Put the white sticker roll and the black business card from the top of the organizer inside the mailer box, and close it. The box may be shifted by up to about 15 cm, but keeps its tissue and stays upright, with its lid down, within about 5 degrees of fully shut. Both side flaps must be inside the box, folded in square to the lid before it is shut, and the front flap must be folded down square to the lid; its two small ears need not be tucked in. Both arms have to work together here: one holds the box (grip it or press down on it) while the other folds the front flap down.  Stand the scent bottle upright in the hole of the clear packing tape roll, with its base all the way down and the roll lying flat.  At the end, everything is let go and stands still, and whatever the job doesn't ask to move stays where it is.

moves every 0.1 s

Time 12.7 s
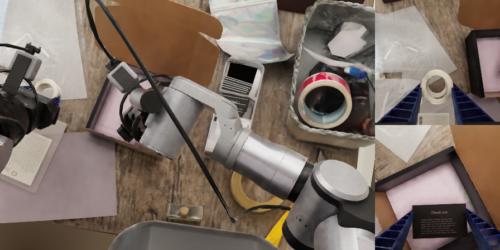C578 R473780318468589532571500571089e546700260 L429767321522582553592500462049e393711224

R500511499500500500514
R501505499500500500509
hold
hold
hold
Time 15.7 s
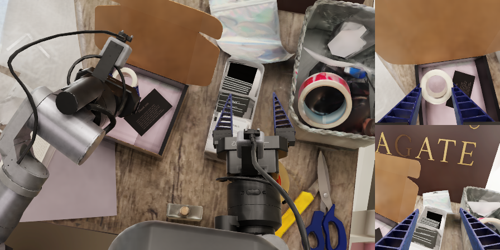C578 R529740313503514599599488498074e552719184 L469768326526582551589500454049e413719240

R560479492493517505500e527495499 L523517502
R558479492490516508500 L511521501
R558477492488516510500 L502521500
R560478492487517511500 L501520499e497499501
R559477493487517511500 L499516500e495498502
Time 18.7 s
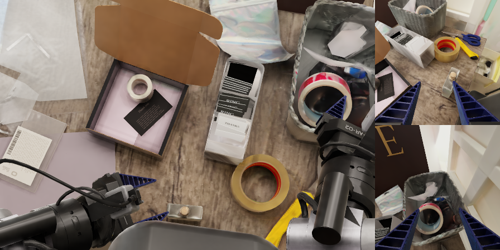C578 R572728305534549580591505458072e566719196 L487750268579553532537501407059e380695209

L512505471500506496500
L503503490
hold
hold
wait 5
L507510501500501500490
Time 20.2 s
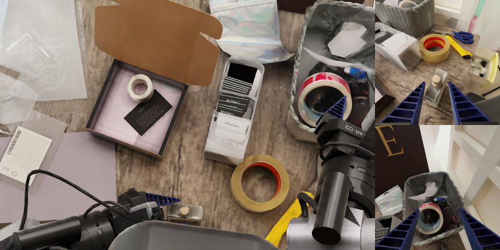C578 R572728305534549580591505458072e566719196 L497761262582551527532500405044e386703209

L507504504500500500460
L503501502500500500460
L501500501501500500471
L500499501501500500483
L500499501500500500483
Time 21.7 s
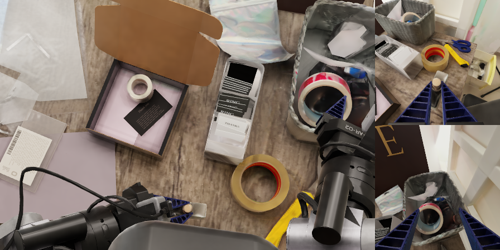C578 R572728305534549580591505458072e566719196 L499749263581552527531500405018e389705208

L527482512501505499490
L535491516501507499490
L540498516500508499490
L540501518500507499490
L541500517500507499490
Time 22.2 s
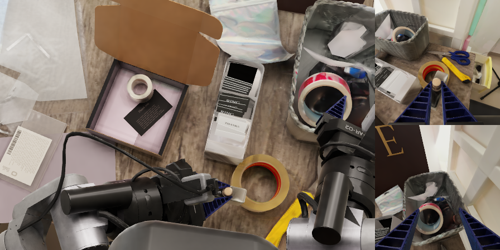C578 R572728305534549580591505458072e566719196 L519745271585551516519500402018e404717227

L539501516500507500490
L538501516501507500490
L531502513501504500490
L525502511
L514501505
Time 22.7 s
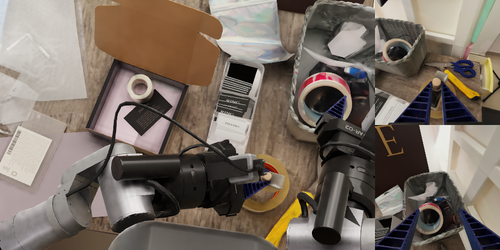C578 R572728305534549580591505458072e566719196 L535747277586551510512500401018e418721240

L505499502
hold
L501498500
L501498499
L501498499
hold
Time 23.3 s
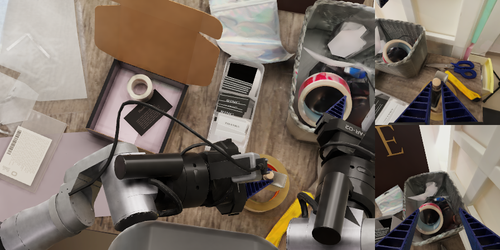C578 R572728305534549580591505458072e566719196 L535747277586551510512500401018e419721241

hold
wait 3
L500504500
L500508500
L499511500
L499512500
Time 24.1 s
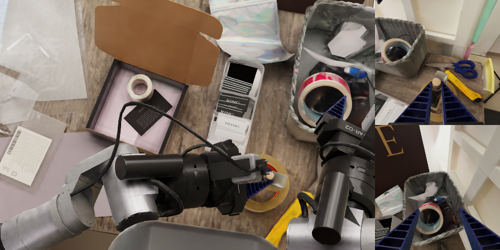C578 R572728305534549580591505458072e566719196 L535749277586550510512501401018e419721240

L499517500
L499522500
L498525499
L498524500
L498519500e497498503
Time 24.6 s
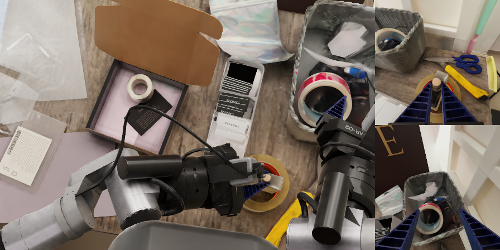C578 R572728305534549580591505458072e566719196 L535759277586550510512501401018e418721239

L498513500
L499506500500501500523
L500502501500501500523
L499501501500500500519
L498503500
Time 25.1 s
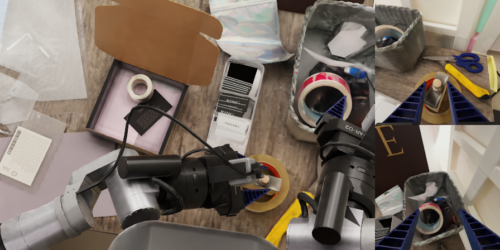C578 R572728305534549580591505458072e566719196 L536761277586550510511500401039e417720240

L498503500
L498503500
L499502500
hold
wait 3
L489489499
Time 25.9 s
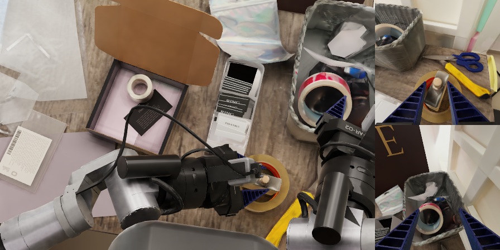C578 R572728305534549580591505458072e566719196 L534761277586550510511500401040e416720240

L478478497
L467476505499498500500
L460481511497496500500
L450489520496493501507
Re506498501 L446494524495492501507
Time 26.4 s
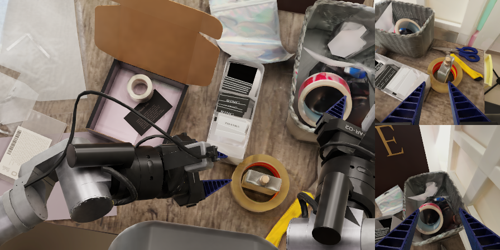C578 R572728305534549580591505458072e566719196 L517753281585552512516496401042e402714239

R482506503498495502500e505499505 L444496527495492501508
R463513507497490505500 L444496528495492502505
R457516509496488506500 L443496528495491502506
R457516509496488506500 L442496528496491502505
R457515510496488506500 L444498528495491502507
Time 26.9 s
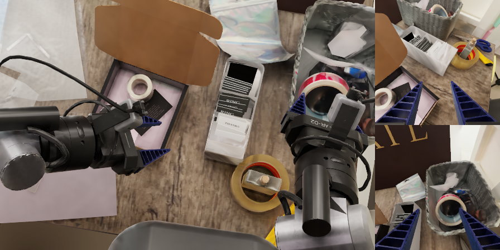C578 R553734309514556582596512475072e566720201 L485751297581556519532486406054e384699239

R457516510496488506500 L446498530495491501505
R458516510496489505500 L450498534494491501506
R458517509496489505500 L453499538494490502500
R457516509496488506500 L458498544495490501506e502498512
R458516509495488506500e502499521 L462499546494490501500e507502517
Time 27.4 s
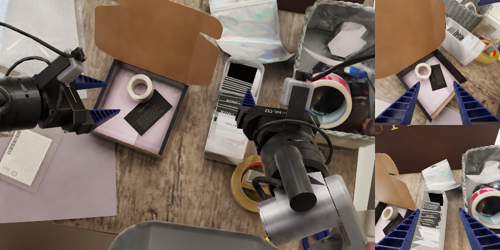C578 R531742315490561578598522495072e565721209 L462750316575561525547476415062e380693243

R458516509496489506500e502498523 L467499550494489500506
R459516509496489505500 L471498553494489500500
R459517508495488505500 L472499554494489500505
R458516509496488505500 L473499554494488500500
R477510505498494503500 L484499532496493500500
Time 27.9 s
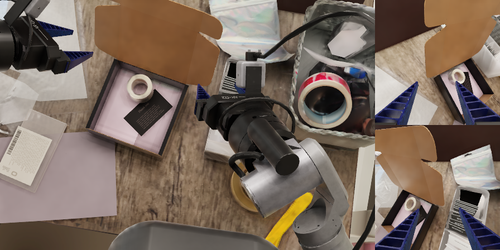C578 R511749320469564570594531513072e564720220 L449750340570564531561469428069e387692257

R495505501 L496499510
R501502500
R501502500
R501502500
R501502500
hold
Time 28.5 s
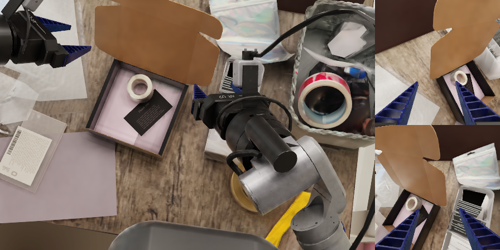C578 R509750321468564570594532514072e564720220 L448750343569565532563468429069e389692259

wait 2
Le508512497
Le517524496
Le522527495
L498499501e520522497
L500502498
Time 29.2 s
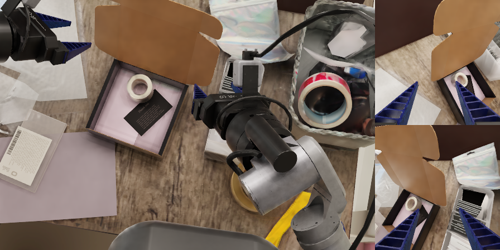C578 R509750321468564570594532514072e564720220 L448749344570564533562469428069e394699258

L500505495
L499505495
L499503498
hold
hold
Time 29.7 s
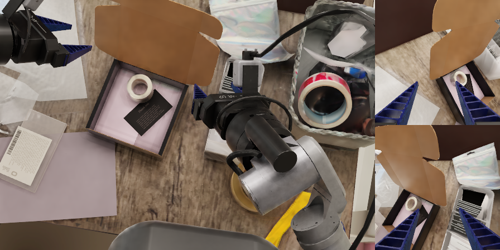C578 R509750321468564570594532514072e564720220 L448750343570564532562468429069e396701257

hold
hold
hold
hold
R495509514 L512509508
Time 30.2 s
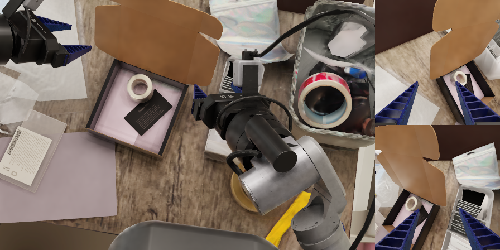C578 R509751322468564570594532514072e564720221 L448751344569565532563468429069e397702258

R489518527 L524517517
R482514523 L529512510
R479507513e491496521 L525504500
R479498500e498496513 L516497490
R485494490 L508494483
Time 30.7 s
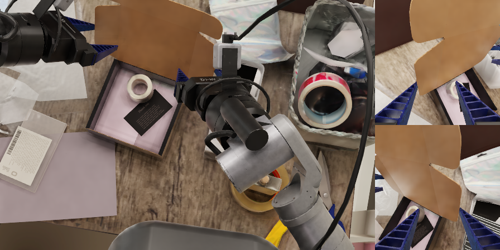C578 R501754329468564570594532513072e560719230 L460754344570564532563467429069e402705259

R484491485 L503492480
R481490484 L504491479
R478492489e498498509 L510493480
R476494494e498495515 L514495483
R480496499 L516497488
